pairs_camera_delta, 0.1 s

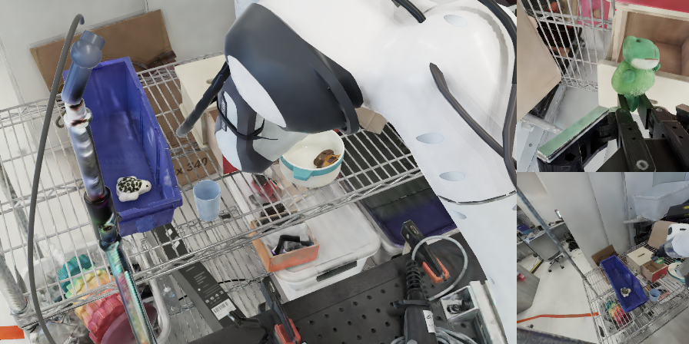R -21 -170 1111, -8 0 100, -88 47 -8, 17. Camera 856, 0 -69 -73

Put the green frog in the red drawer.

position x=+0 y=+8 z=+5 rotation rx=-0.2 ry=-0.1 rz=+0.0 grip=-17
